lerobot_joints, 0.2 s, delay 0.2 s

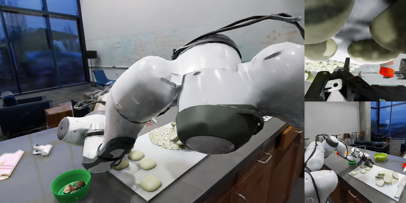R joints 58 63 -49 -83 -16 123 109, 711 102 28, 25 -79 -56, 95 30 0, 81. Camera 51 507 429, 73 -64 -26, -67 -74 -4
{"j1.pos": 58.1, "j2.pos": 63.1, "j3.pos": -48.6, "j4.pos": -82.6, "j5.pos": -15.8, "j6.pos": 123.3, "j7.pos": 108.9, "grip.pos": 92}

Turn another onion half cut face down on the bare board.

{"j1.pos": 57.4, "j2.pos": 52.6, "j3.pos": -49.9, "j4.pos": -90.1, "j5.pos": -14.3, "j6.pos": 125.3, "j7.pos": 102.9, "grip.pos": 97}
